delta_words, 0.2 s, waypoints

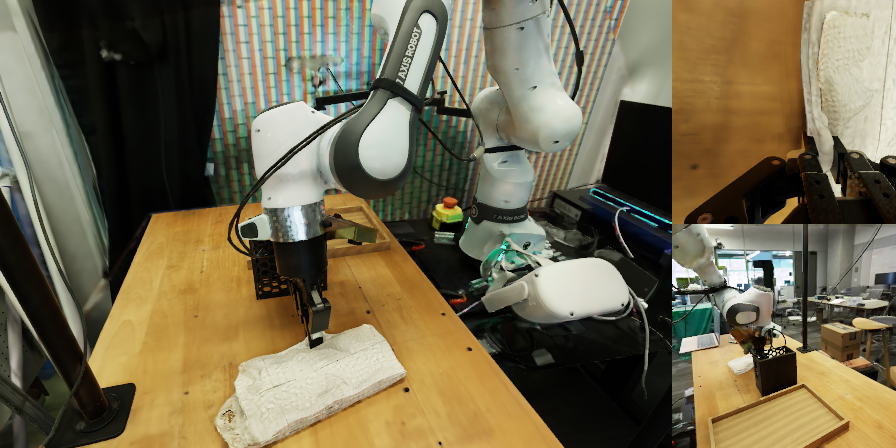R -33 412 381, 13 95 -28, 38 -31 -87, 10. Camera 434, 0 48 88, 100 0 0

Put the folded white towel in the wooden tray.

R right 2 up 35 near 5 ccw 1 tipleft 1 close 10
